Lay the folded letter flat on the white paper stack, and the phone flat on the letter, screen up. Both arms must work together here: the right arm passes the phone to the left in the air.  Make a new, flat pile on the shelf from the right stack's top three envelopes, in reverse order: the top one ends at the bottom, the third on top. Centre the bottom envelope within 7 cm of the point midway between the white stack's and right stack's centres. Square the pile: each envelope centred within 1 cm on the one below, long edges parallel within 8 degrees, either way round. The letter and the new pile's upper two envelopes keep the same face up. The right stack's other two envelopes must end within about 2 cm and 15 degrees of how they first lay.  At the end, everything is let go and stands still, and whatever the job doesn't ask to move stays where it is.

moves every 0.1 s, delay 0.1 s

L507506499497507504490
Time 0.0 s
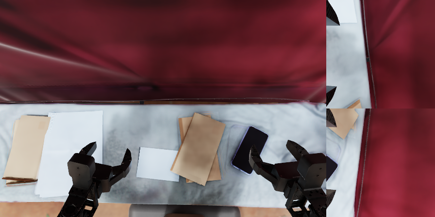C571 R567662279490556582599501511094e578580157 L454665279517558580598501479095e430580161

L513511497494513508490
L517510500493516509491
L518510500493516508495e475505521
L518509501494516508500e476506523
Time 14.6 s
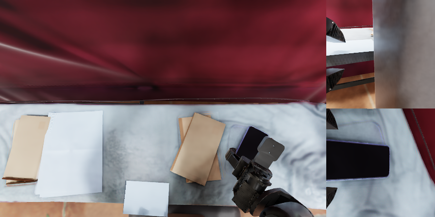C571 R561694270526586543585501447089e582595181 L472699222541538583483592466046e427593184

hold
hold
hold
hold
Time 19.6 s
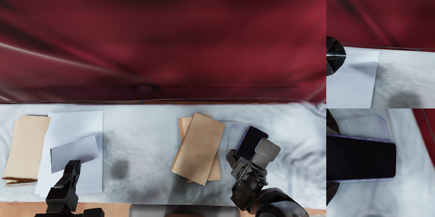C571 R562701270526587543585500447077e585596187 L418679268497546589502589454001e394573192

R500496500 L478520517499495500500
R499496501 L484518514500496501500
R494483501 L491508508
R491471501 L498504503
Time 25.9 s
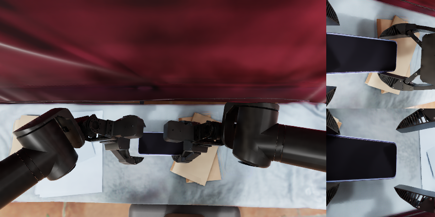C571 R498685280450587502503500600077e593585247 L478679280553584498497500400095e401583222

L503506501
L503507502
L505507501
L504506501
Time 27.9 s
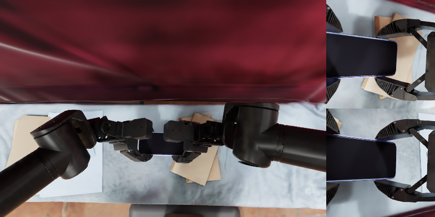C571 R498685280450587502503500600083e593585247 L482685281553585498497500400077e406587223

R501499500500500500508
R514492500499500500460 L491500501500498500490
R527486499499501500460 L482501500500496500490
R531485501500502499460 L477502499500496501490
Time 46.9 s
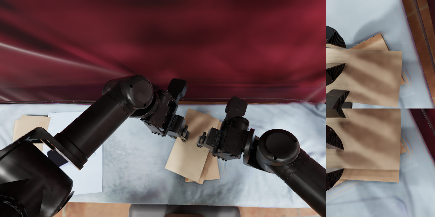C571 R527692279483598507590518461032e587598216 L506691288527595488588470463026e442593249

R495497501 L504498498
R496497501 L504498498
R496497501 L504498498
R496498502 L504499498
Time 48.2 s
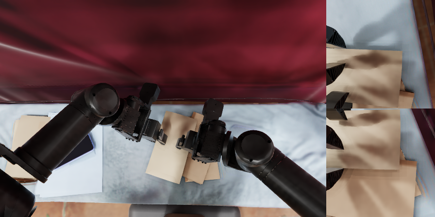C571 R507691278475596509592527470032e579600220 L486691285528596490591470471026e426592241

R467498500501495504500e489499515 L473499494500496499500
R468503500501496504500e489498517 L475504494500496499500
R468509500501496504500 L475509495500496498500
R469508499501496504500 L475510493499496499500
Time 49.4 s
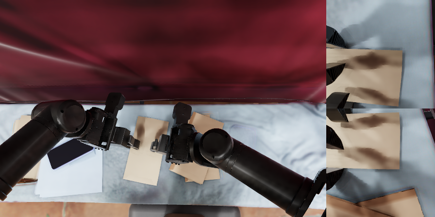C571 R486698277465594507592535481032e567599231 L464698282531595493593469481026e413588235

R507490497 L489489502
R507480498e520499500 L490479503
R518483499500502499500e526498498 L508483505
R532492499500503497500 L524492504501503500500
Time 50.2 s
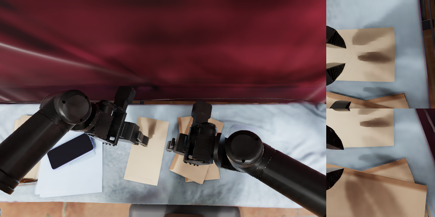C571 R501691276469595508592532476031e583598227 L472691283531595491592468476026e416589237

R539500497499505497500 L535497504500504500500
R525500499499503497500 L520499503
R523500498499503498500 L519501504500503501500
R530500498499503498500 L524502504500504501500
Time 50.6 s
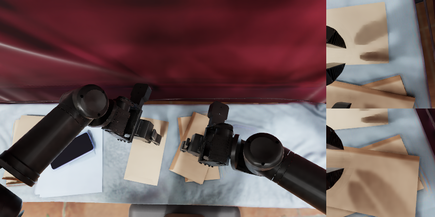C571 R512690275473596508592528471031e590596224 L483690284530595490591468472026e423591241

R540503497499504496500 L535500505501504500500
R524502498500503497500 L519501504
R523503497499503498500 L519503504500503501500
R528503497499503498500 L521505505500503501500
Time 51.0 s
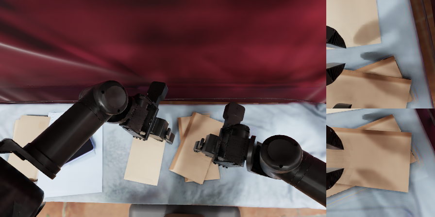C571 R524691275476597509591525467031e596594221 L494691286529595489589469468026e431593244

R532505499499504497500 L527502504500503500500
R523503498499503498500e507498491 L518503504500503501500
R514502499e503499492 L510502504
R510506498 L505504503
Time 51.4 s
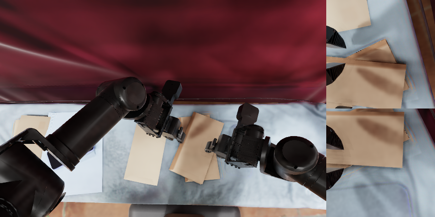C571 R533692275480598508590522463031e600593219 L503692287529595487588468464026e439592249

R509509498500501499500 L502506502
R510511497 L502506502e502496507
R508509498 L502504503e501495508
R507507498499501499500 L498504503501501501500
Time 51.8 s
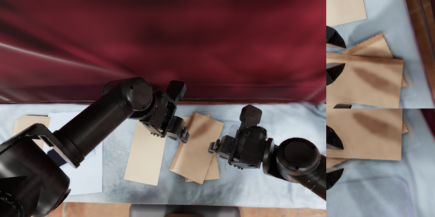C571 R536695274480598509590522462031e600593218 L506694287529595487588468464026e441592250

R503505499 L497505502
R498504501 L496506502
R496502502 L497504502
R496501502 L498501501
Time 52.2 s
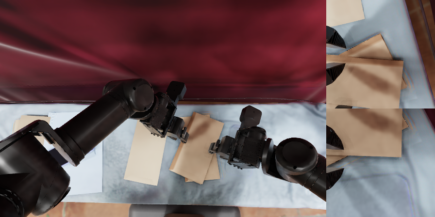C571 R536696274480598508590521462031e600593218 L506695287529595487587468463026e442591252

R499501502 L498500502
L498501502
R502501500 L498501502
R502501499 L498500502
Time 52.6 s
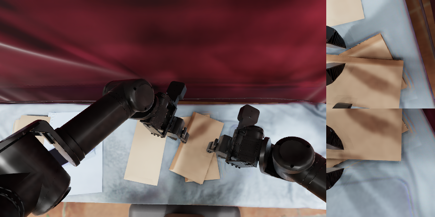C571 R535696275480598508590521462031e599594219 L506695287529595487587468463026e442591252

R502501499
R502501500
hold
hold
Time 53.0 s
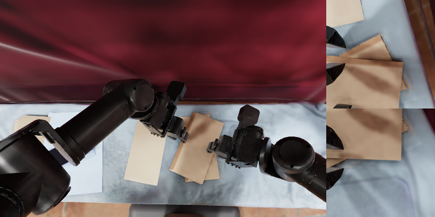C571 R535697275481598508590521462031e598594219 L505695288529595487588469463026e442591252

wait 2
R494500503500501500500 L499502502500501500500
R488501505500502500500 L497504504500502500500
R485500506 L498505503
R487500506 L500504501
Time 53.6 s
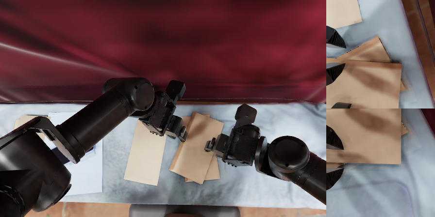C571 R532697276481598508589521460031e596595219 L505696289528595487587469462026e442590253

R488500506 L501502499
R487499506
R491500504
R493501504
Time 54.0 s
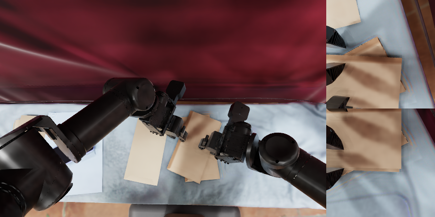C571 R528697278481598508589521460031e593596221 L505697289528595487587469462026e443590253

R494501503 L502501499
R492500504 L504501498
R492500502 L505500497
R493500502 L504500497e499498503
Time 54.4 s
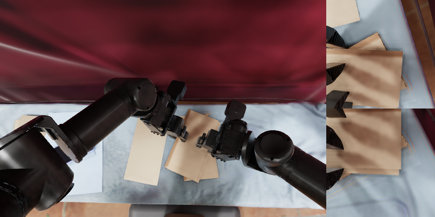C571 R526697279482598508589520460031e591596223 L505697289528595487587469462026e443590254

R494498501 L504498496e497497504
R495496501 L504496496
R495487500 L504487497
R495479501 L505479498
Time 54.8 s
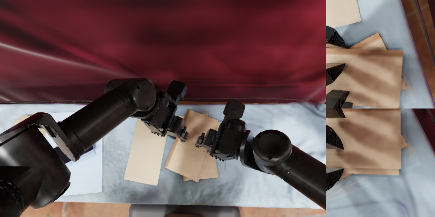C571 R526696279482598508590519460032e590596223 L505696288527596488587470462026e442589254

R495485502 L505486499
R495494502 L504495497
R495497500 L504499496
R495497500 L504499496
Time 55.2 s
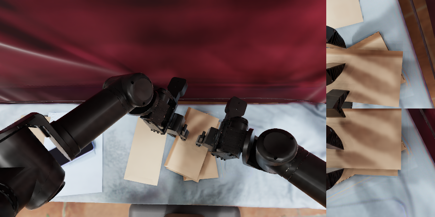C571 R526692280482598508590519460032e592596222 L505692289527596488587470461026e440589254

R495497500 L504499496
R495498501 L504499496
R495498501 L504499497
R496498501 L504499498
R496498501 L504499498
R482498500501498502500 L489499495499498499500
R467497500502496504500 L474499493499496499500
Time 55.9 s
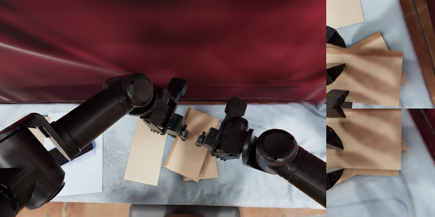C571 R525692279482598508590520460032e591596222 L505692289527595488588470462026e439589253

R466497499502495505500 L472500493500496499500
R469498499501495504500 L476499493500496499500
R466499499501495503500 L473498493499495499500
R467498500501495504500 L474499494499496499500
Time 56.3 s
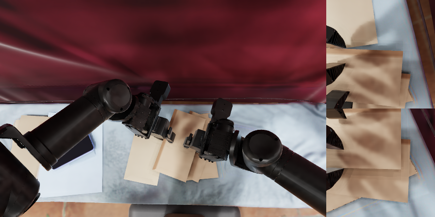C571 R513692279477597509591524466032e586597224 L492692286528595489590470468026e428589248

R468498499501495504500 L475499494500496499500
R467499500502495504500 L473499493500495498500
R467498499501495504500 L474500493500496499500
R469502498501495504500 L476504493499496499500
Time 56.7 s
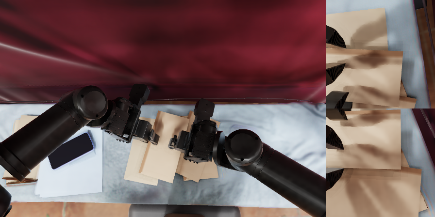C571 R501692278472596508592529473032e579599227 L479692285528595491592470473026e418588243

R467507499501495504500 L474507493499495499500
R469506498501496504500 L476507493500496499500
R476506499501497503500 L483508494500497499500
R480509499500497502500 L488510495e497502492
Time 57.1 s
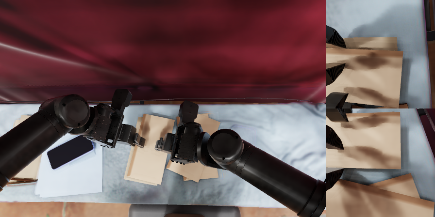C571 R490695277468594508592533478032e572599230 L468695283529595493593470479026e412586239

R484506499500497502500e489497512 L491508496499498499500
R489503500e495497511 L496505497
R497501501 L500502499
R500500500 L498501500
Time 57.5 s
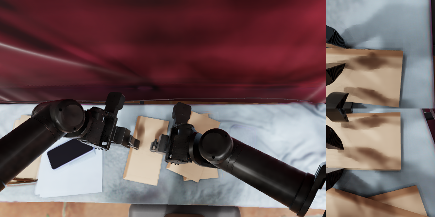C571 R486697277466594507592535481032e568598233 L464698282529595493593470481026e411586237

R504498499 L495500501
R507498498 L491499502
R507490497 L489490503
R507483497 L489482503
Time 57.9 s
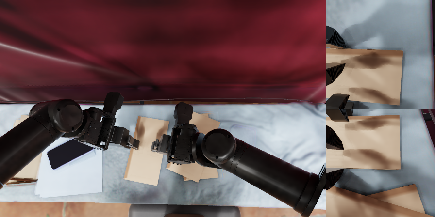C571 R487696277465593507592536481031e571598233 L463697281531595492593468481026e411586237

R518486498500502499500e524498497 L507485505501502501500
R531493498499504498500e529497495 L524492504501504501500
R540497498499504496500 L535494505501505500500
R536497498500504496500 L534495507501505500500
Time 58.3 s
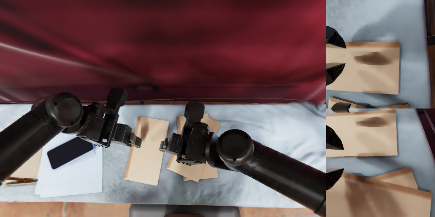C571 R496691276467594508591534477031e580597231 L468692283530595492592469478026e411586238

R537499497499504496500 L532497507500505500500
R537499497499505496500 L531499507500505501500
R538500499499505496500 L530500507501504501500
R537502497499505497500 L531501507501504501500
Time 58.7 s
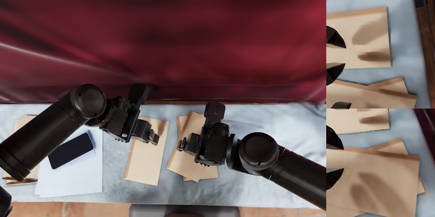C571 R511690276473596509591529471031e590595227 L483690285530595490590468472026e420589243

R538503498499505497500 L530503506500505501500
R538504497498505496500 L531504507500505501500
R534504498499504496500 L528504507501504501500
R530505498499504497500e510497489 L523504506501504501500
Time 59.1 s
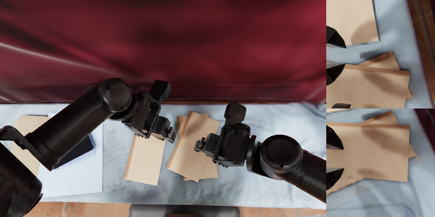C571 R525691275478597509590524464031e598593223 L497691287530595488588468466026e431590249

R524504497499503498500e508498490 L517504505500503501500
R514503498 L507502505
R508507499 L502505504
R507510498499501499500 L500508503
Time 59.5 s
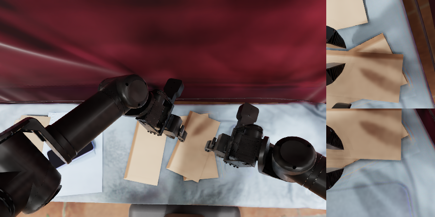C571 R533692275480598509589522461031e601592221 L504692288530595487587468463026e438590252

R509511498 L502507502501501501500
R506509499 L500506503
R506509499 L499505503
R504506499 L499503503
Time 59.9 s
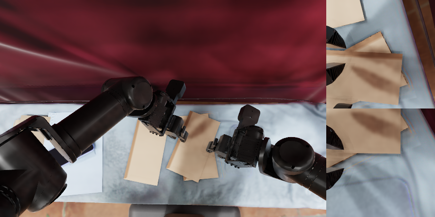C571 R535696275481598509589521460031e600592221 L505694288529595487587468462026e441590253

R501504500 L498504503
R498503501 L497505502
R497502501 L496504502
R497502501 L497502502
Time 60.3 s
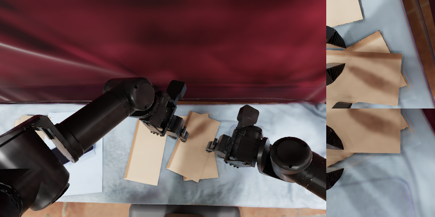C571 R534697275481598509589521460031e599593221 L506696288529595487587468462026e442590253

R499502501 L497501502
L497501502
R502501500 L497501503
R502501499 L497501503
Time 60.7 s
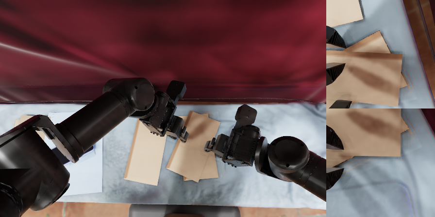C571 R533697276480598509589521460031e599593222 L506696288529595487587468462026e442590253

R502501499 L498501502
R502501499
R502501499
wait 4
R492500504 L495501501
R483500507 L490502503
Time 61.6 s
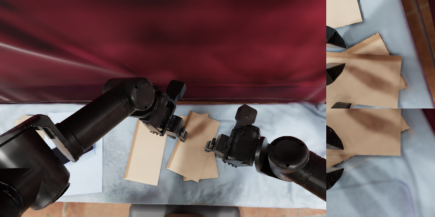C571 R533698276481598508589520460031e598593222 L505696289529595487587469462026e442590254

R481499508 L491504502
R487500506 L496505501
R491500506 L499503499
R490499506
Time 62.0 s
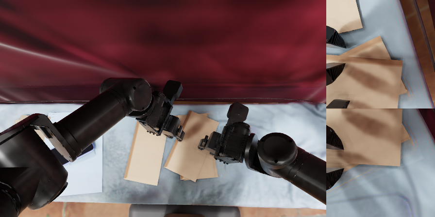C571 R527698278481598508590520460031e593595224 L502698289528595487587469462026e441589254

R491500504
R494500504
R493500504 L503500499
R491500504 L505500498
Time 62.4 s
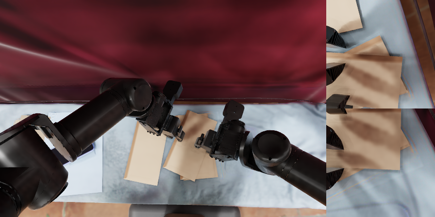C571 R525698279481598508590520460031e591595225 L503698289528595487587469462026e441589254

R492500504 L505500498
R493500503 L504500497
R494497502 L504498497
R495496502 L504496497e497497503
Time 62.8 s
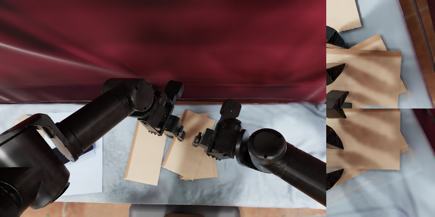C571 R524698280482598508590519460032e590596226 L503698289527595488587470462026e442589254

R495487502 L505487497e492497502
R495478502 L504479498
R494484503 L505485499
R494493502 L504495498
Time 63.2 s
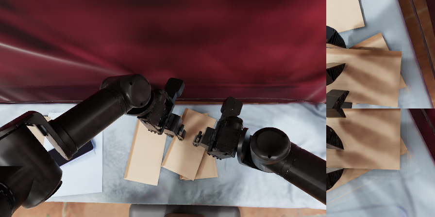C571 R524693280483598508590519460032e591595226 L503693290527596488588471462026e439589254

R495497500 L504499495
R495497501 L504499496
R495497501 L504499497
R495497502 L504499497
R495498502 L504499497
R496498501 L504499497
R496498501 L504499497
R482498500501497503500 L489499495499498499500
R468498499502495504500 L475499492499495499500
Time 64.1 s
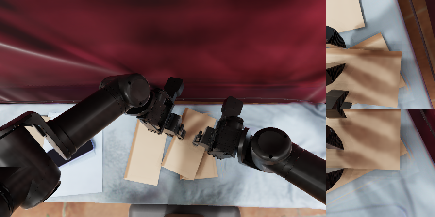C571 R523693280482598508590520461032e591595226 L502692289527596488588470462026e437589254

R460497499502494505500 L467499491499494499500
R475498499501496503500 L482499492499497498500
R476499500501496503500 L483498493499497498500
R469499499501495504500 L477498493500496498500
